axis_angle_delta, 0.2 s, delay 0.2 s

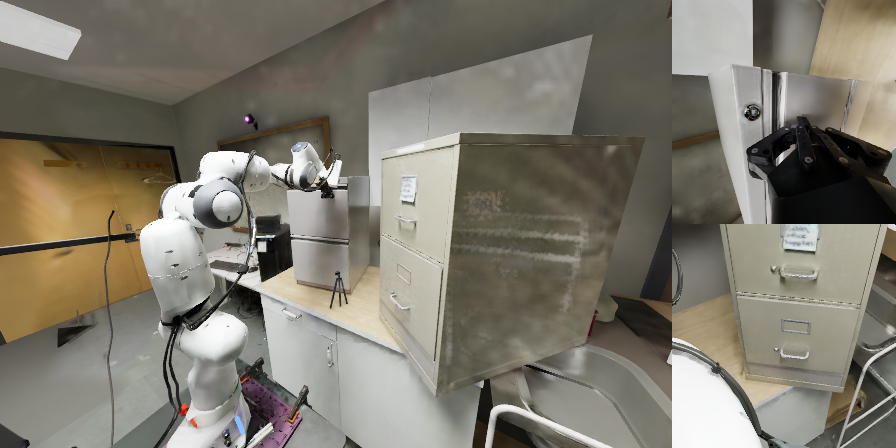R 705 53 586, 77 11 -63, -62 -12 -77, 0. Camera -182 -539 686, 82 53 -23, 53 -84 -4

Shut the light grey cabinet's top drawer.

position: 0.0 0.0 0.0; gripper: 0.0
